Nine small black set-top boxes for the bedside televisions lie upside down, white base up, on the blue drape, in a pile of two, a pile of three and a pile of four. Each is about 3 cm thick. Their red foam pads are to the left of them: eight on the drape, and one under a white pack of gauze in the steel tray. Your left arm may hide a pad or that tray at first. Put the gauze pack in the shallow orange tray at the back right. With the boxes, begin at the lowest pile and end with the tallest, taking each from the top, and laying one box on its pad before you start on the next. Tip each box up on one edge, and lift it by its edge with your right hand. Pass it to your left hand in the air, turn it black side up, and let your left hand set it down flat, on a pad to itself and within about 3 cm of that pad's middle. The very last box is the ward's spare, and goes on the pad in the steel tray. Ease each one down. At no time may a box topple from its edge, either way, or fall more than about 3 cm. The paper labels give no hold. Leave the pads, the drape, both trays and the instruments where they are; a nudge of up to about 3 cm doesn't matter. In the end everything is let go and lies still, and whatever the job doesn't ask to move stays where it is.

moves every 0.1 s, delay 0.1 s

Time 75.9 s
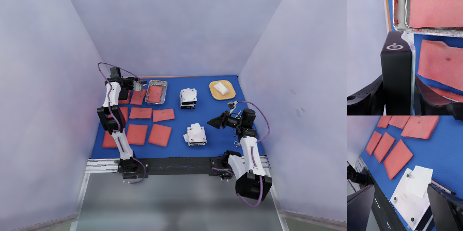C562 R557688343415521549547571552072 L435695425559560554493571430032

R511528483485508502500 L482537518505502502490
R508528484484508502500 L486543513
R505527484485508502500 L491544507498502500490
R505527485485508502500 L494542504497502499490
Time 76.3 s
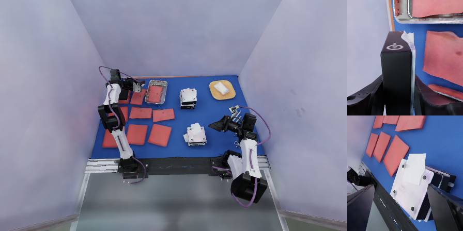C562 R560694340419526553549579537072 L431702430557558557490574434032

R504522489488507501500 L494535502497502499490
R503520492488508501500 L495533500496501499490
R501521493488508501500 L495531499496501499490
R501520494487509501500 L495530499496501499490
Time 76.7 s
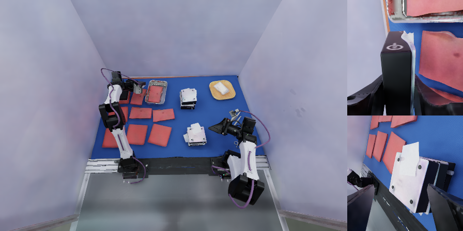C562 R561699337422530555550583526072 L431706431558559557490574434032

R501518495487508501500 L495532498496501499490
R501517496488508501500 L495533497495501499490
R499517496488508501500 L496530497495501499490
R497518496488508502500 L496527497496501499490
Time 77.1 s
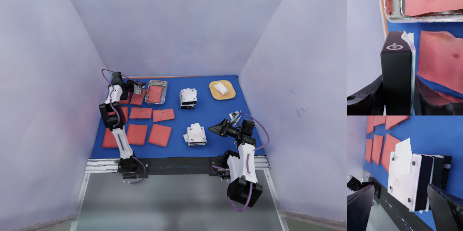C562 R561702336426534558551585515072 L431709432558559557490574434032

R497515497489507501500 L496524497496501499490
R500512500492505501500 L496523497496501499490
R502508502496504500500 L496522496496501499490
R502506502498503499500 L496523496496501499490
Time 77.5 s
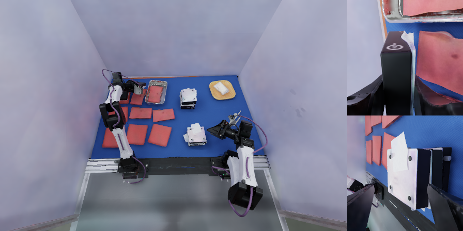C562 R560705334428538558550586506072 L431710432558559557490574433032

R502506502 L496521496496501499490
R502506501 L496515497497501499490
R501505501 L497506498
R501503501 L499499498
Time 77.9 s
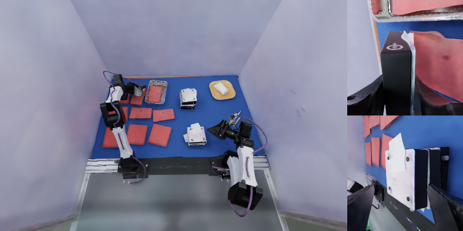C562 R560706335429539558550586503072 L430716431558561554489572431032

L501496498
L503496498
L503496498
L503496499
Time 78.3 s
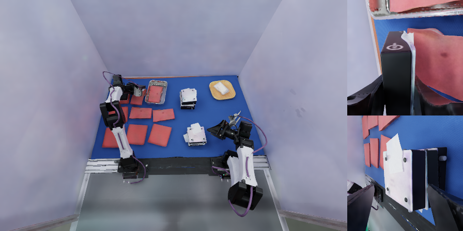C562 R560707335429540559551586503072 L429716431558561554489571431032

L503495500
L502495500
L501495501
L501495501
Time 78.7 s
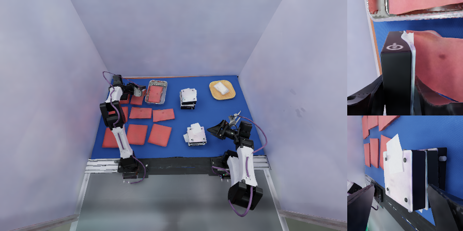C562 R560707335429540559551586503072 L430716430559561553490571430032

L500496501
L500496501
L500496501
L500496501
L500496501
L500496501
L500496501
L500496501
L500496501
L500496501
L499502495497500501490
L498508489492500502490
L497508486491500502514
L496507487491499503500
L494513484490499503517
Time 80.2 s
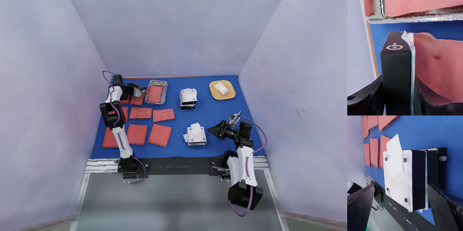C562 R560707335429540559551586503072 L430717428560563550489568428038

L493518480489499503506
L492522476486498504517
L490525474484498505514
L488525472483497506519
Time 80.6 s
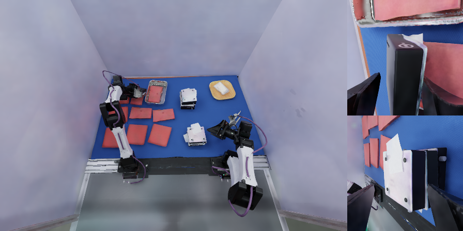C562 R560707335429540559551586503072 L431719424560566545488563423057

L487524473483498506510
L486521476485498506513
L486519479486498506507
L488506481491498504505
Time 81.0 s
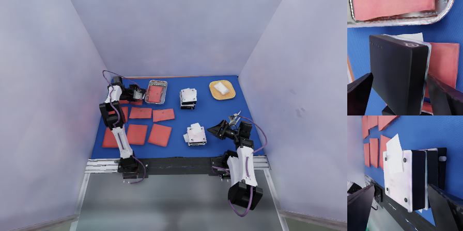C562 R560707335429540559551586503072 L430721419558572537487554417075

L491494483496498503500
L492480481501498502500
L493468479504499501500
L507469476501499498494
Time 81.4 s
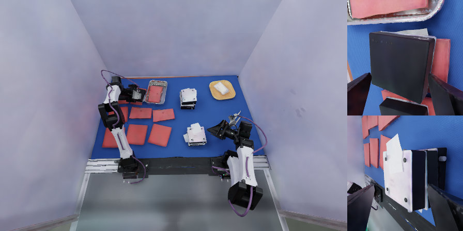C562 R560707335429540559551586503072 L429718416557573537486553417077

L521476477497499495494
L533491475491499492495
L541505472487499490495
L549510470485499489495
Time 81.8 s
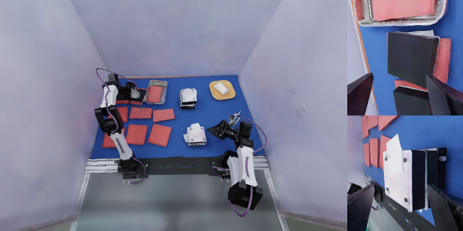C562 R560707335429540559551586503072 L431706412558570542488559420071

L551510468485499488500
L539506476488498490500
L536504478490498490500
L536505477490498490500
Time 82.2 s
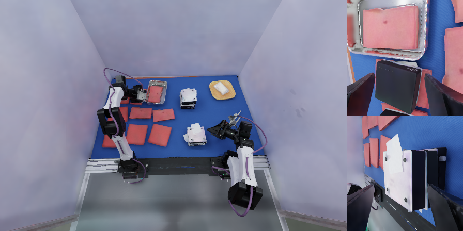C562 R560707335429540559551586503072 L445706404565568534491552415068

L542508472488498489500
L537507476489499491500
L538506476489499491494
L536506475489499490494
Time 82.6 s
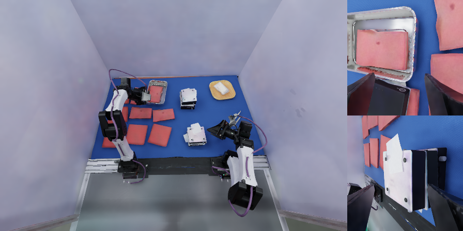C562 R560707335429540559551586503072 L456705398570564530495547412067

L540509470487499490500
L535508474489499491500
L535507474489499491500
L534508473489499491500
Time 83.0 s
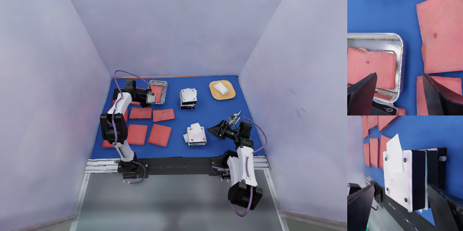C562 R560707335429540559551586503072 L466705391575561525498541409062

L537509468487500490500
L532509473489500492500
R499502500 L533508472489500491495
R499505499 L532508471488500491495
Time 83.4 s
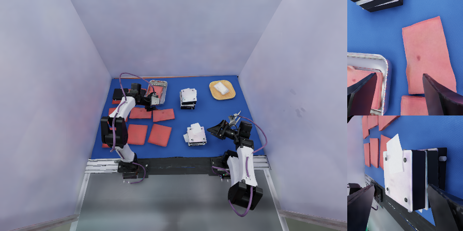C562 R560707335429540559551586503072 L476705383580556521500535406061

R498507499 L536510466487500491500
R499509499 L531508472488501492500
R498513500 L530508471488501492500
R498514501 L530508470488500492500
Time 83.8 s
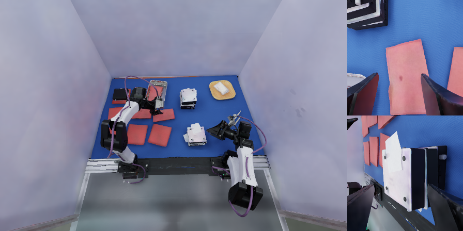C562 R560708334429540558551586503072 L485705375584551515500528404057

R498516501 L533511464486501492500
R499513503 L529510469488501493500
R500514504 L528508471488501493494
R499514504500503500500 L527509470488500493494
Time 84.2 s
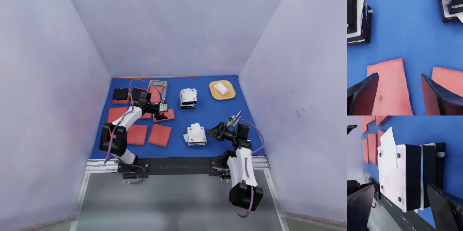C562 R558711333427539557550587504072 L494706366588546509499520402057

R499517504500503499500 L530511463486501493495
R500515505500504499500 L526510468488502494500
R501512506500504498500 L526508470488501494500
R502510507501505498500 L525510470488501493500
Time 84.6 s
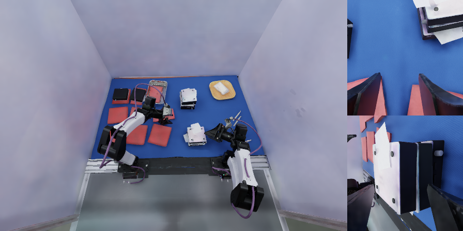C562 R557715332426539556549587504072 L502707356591541503498511401051

R501510506500504499500 L528512463487502493500
R502509506500504499500 L524511468488502494500
R502507506499504499500 L524509472489501495492
R503505506500504499500 L522510475490500495492
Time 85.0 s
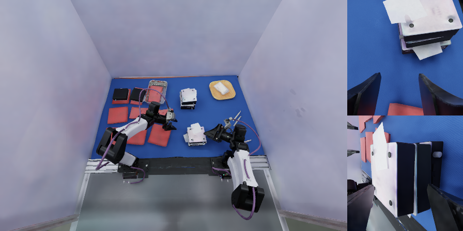C562 R556716333427538556549587506072 L509709346593535496495502400050

R503506505500504499500 L522512474490501496494
R503506505499504499500 L519513476491500496500
R503506505499504499500 L516510483492499497500
R503504504499504499500 L511511489494498498500
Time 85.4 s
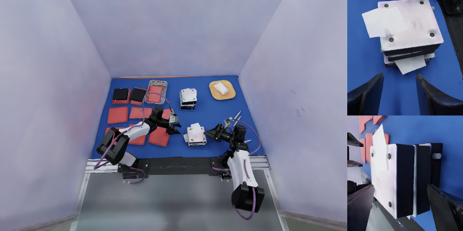C562 R557716333427538557550587506072 L515710337595530490491495401044

R502503503 L510513493495498500500
R501502501 L508516495495498501500
L508520495495498502500
L507524495494497503500
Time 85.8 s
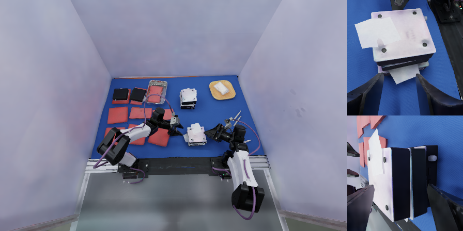C562 R557717334429539559550586503072 L518708335596526488489495401044

L506526495494497503500
L506525496494497503500
L506524498495496503500
L504522499496496504500
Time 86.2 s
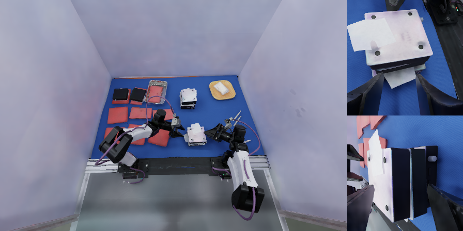C562 R557717334430539559550586503072 L520710333596524486488492401044

L502520500496496504500
L500519502496495504500
L500519502496495504500
L500520502496495504500
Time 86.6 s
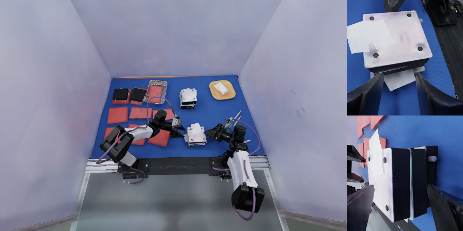C562 R557717334430539559550586503072 L521711333596524486488492401044

L499521501496496505500
L499519501496496505500
L500511501498498503500
L500504501
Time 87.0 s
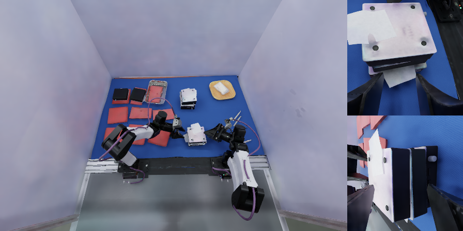C562 R557717334430539559550586503072 L521715333596527488491488401044

hold
hold
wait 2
L506499499502496500500
L513498500505493500500
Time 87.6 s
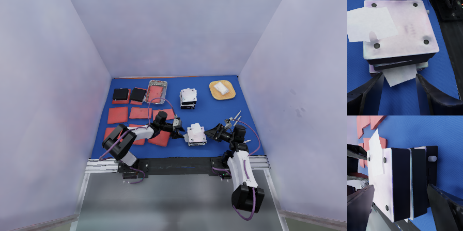C562 R557717334430539559550586503072 L521716333596527489492488401044

R500499500 L521497501507489501500
R500498500500500501500 L526495505509487502500
R501494500500500504500 L528493510510484502500
R502491500500500507500 L527493513510482502500
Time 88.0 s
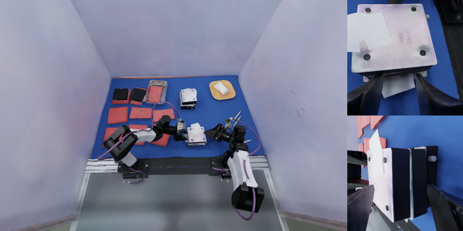C562 R557717334429539559550586503072 L527717330595530496498493400044

R503485499500500511500 L525492514510482502500
R504481500500501513500 L523492515509483502500
R500479499499500514495 L516491516507487501500
R497478498499498515495 L510490517505491499500
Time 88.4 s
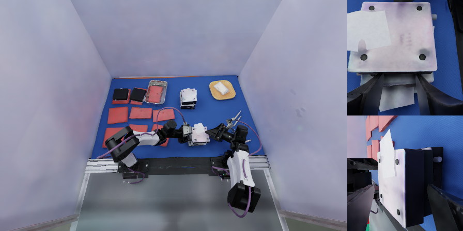C562 R559714334428533561544590503071 L533718329593535510510501400044

R489478498498496513489 L504489516503494498500
R483479499498494511492 L502488514502497497500
R478485499498493505484 L501487512501499497500
R477491499499494501489 L500488511501500496500
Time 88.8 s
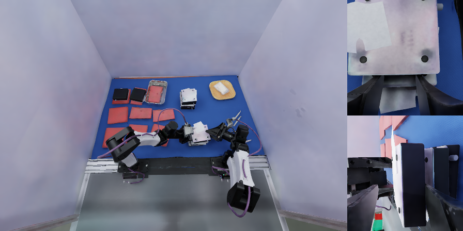C562 R556710334422527557534594502059 L534719330593536513513502401044

R486500504499499497478 L499488511501500496500
R495505508500504494485 L499488510500501496500
R503506511501506494474 L498488507500502496500
R506505510501506495484 L497488506500504496500
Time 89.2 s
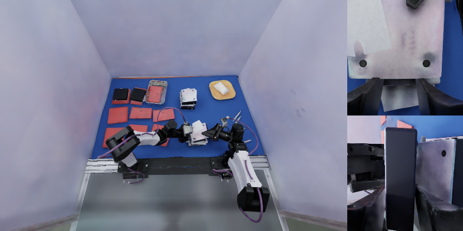C562 R550710331419529550536593504035 L533719331593535513513501401044

R502497508502505489483 L498488505500503496500
R497490506503504481485 L499489504500503497500
R493483505504503474485 L501489503501502497500
R493481506504504471485 L501489503501502497500
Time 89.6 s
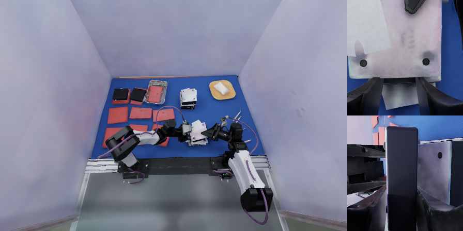C562 R548710332423537552545589503032 L532718332593535511512500401044

R493482506503504471490 L503487502502502496500
R492482506503504471490 L503487502502502496500
R496473508504502480490 L496484502502502497500
R500464510506498488490 L489480502502501498500
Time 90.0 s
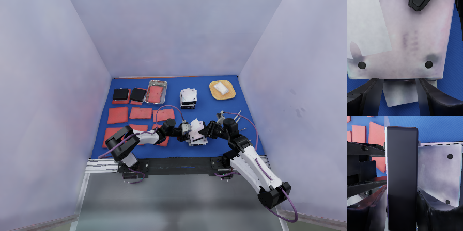C562 R545704332437556553570571508032 L531719333593535511512499401043

R500458514510491496490 L478473503503502499500
R496454516514485499490 L469468505503502500500
R491456517518480500490 L462469507502502502504
R487461516519477500490 L461475506500503505500
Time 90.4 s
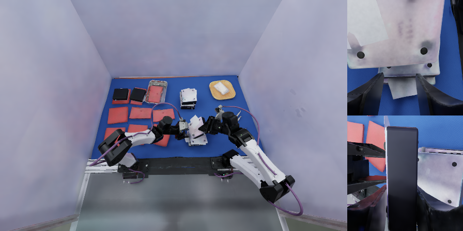C562 R544695335437559551574565517032 L526710334594532511512501401044

R485464516521476501490 L464477505498504506506
R484464519523476502490 L467473506498504506500
R482463521525475503490 L470467508499504505505
R481461524527475504490 L470465508499505505500
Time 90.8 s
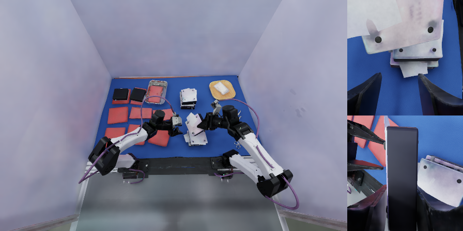C562 R541691338427555542569562539032 L516703338593536512512500401050

R481462525528476505490 L471465509499505505505
R481463525529476506490 L472466509498505505500
R481465525529477506490 L473467507498505505505
R481465526529477506490 L474467506498506505500
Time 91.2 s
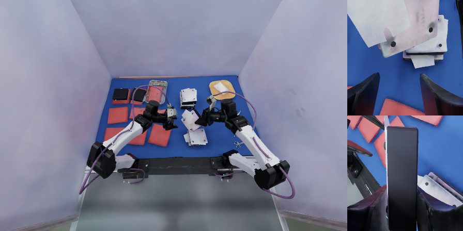C562 R536686343418547532556555562032 L508692344591539512512501401055

R481467526529477506490 L476468508497506505505
R481468526529477507490 L477471509496505505500
R481470526529477507490 L478472509495505505506
R481472526529478508490 L479471508495505505500
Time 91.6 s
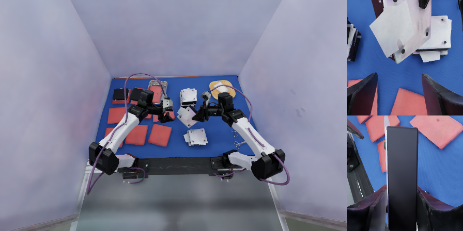C562 R530682349410539521538544581032 L502680351590542511511503401060

R481473526530478508490 L482469509495505505507
R481475524529479508490 L484470508495505504500
R486476519524484507490 L488480501494505503500
R486478517522486507490 L491484499494505503506
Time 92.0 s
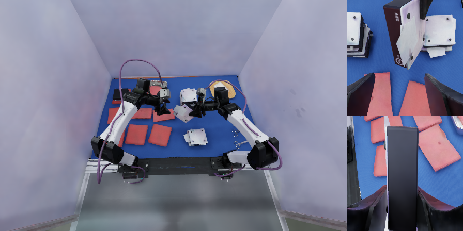C562 R525680355406532510519528594032 L497670358588546510509504400068

R486480514520487507490 L494486498494504504506
R485482514519488506490 L496483501495504503500
R487484514517489506490 L496484501496503503500
R490484510514492505490 L495491497496502502500
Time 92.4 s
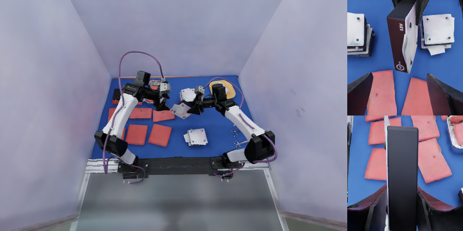C562 R522679359404527504508517598032 L497665361587549506506502400073

R490484508512493505490 L497496495495502502505
R489484507511494505490 L499499495496501502505
R488485508510494505490 L501498497497501502500
R487487508509495504490 L503498498498501502500
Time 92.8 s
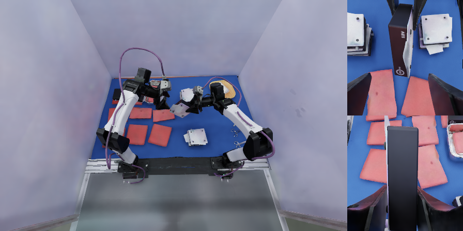C562 R520679360403526500503510599032 L497663362586550505505500400078

R488487509509495504490 L503498498498501503500
R488487508509495504490 L505498498498501503500
R491486507508496504490 L503499496498501503500
R494486506507497504490 L500499495498500503500
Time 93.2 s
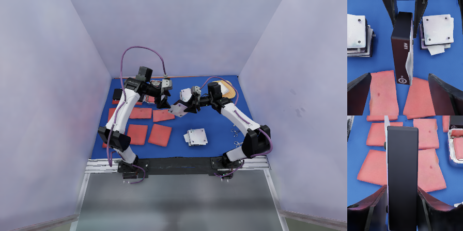C562 R517680361403525497499507600032 L499663363586551504504501400078

R496485506507498504490 L498499495497500502500
R496485505506498503490 L498499495
R497486505506498503490 L499499495
R497486505505499503490 L498499495
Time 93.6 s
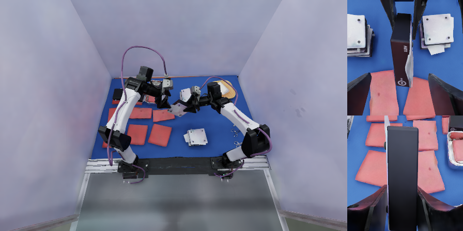C562 R516680361403524497498505600032 L499663363586552504504500400078

R497488504504499503490 L499499496
R498493503503499502490 L499499497
R499496501 L500500498
L500501499
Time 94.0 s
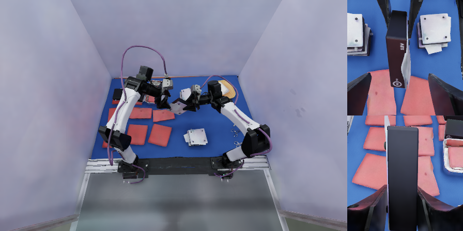C562 R516677362402522497497501600032 L499662362585552503504498400078

hold
hold
hold
R494494501502500502490 L503502502503500502500
R487487502504500504490 L506505503505500505500
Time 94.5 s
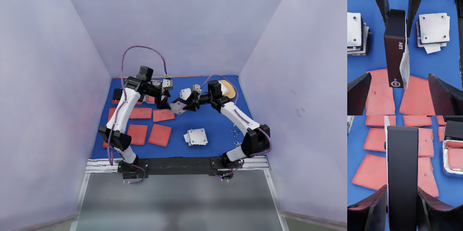C562 R515676362402521496496500600032 L499663362585553502504498400078

R481480502505500506490 L509506504507500507490
R478477502506501507490 L510506506509499507490
R483480503504502506490 L507504509509498506477
R488484506503503505490 L504502510508498504483
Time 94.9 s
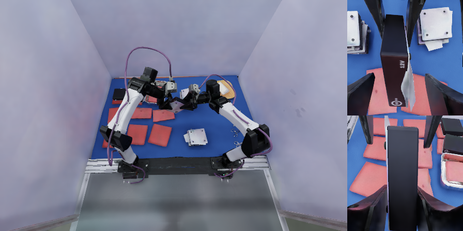C562 R510671361401516494493494600032 L501665361581558503502502400066

R494490507501504503490 L501500509505497502472
R497495507500505501490 L500499508504498501483
R498497506499504500490 L500498506503498500473
R498499505499504500490 L501498505503499500483
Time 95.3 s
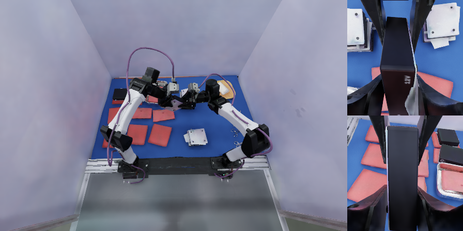C562 R508668362401512494493491599032 L502666362579561506503505400034

R499499504499503500514 L502498505503499499484
R500498503499503500500 L502498505503499499485
R500497503499503500520 L502498505503499499485
R502498503499503499509 L501499502
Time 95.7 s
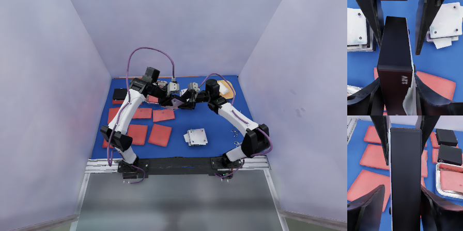C562 R508668362401512495494491599045 L502665363579561508504508400032

R511489502499503499521 L492500499
R521481501499503499517 L483501497
R530475499498503499516 L469501496
R538471496498502499505 L456499494
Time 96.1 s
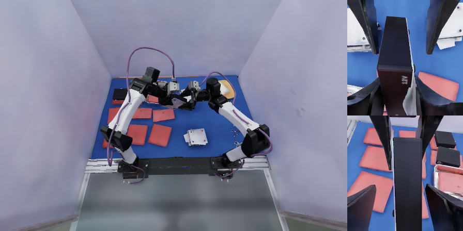C562 R509664363401511496495490599068 L501666365579561509505509401032

R531476493 L461496490
R523486489491503499500 L465496488503501503490
R517497488484506498500 L471498486508500508490
R517506488479509498500 L465503489510498510490
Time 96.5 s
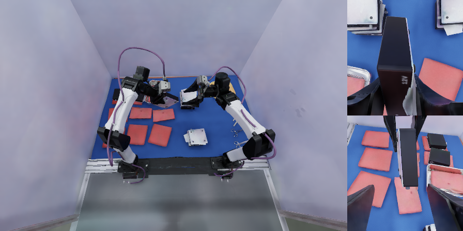C562 R517656364401510498497489599071 L490667367576563514509511401032

R520510489477511498500 L455507496511496512490
R522515490476512498500 L448510504512495513490
R517514494481511498500 L458508507510496510490
R518517495482511498500 L459511507509497510490
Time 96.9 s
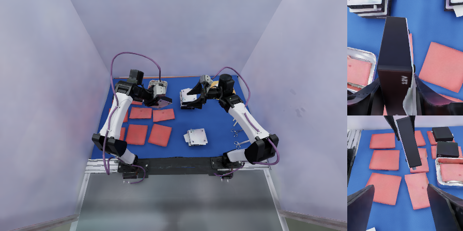C562 R521656361401510502503504600071 L479669366569569522512520403032

R519520494482512498500 L460510507509498509490
R523523492480513498500 L453511508510497509490
R520518493484511499500 L459507507509498508490
R521519492484511499500 L460507506509498508490
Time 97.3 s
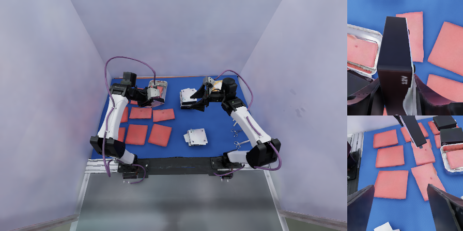C562 R525659359401512508510518598071 L467673369562573530515526405032

R522523491483511499500 L460507507509499508490
R525527490481512499500 L454511508509499509490
R521523492484511499500 L461508506508499507490
R521525490484511499500 L461508506509499508490
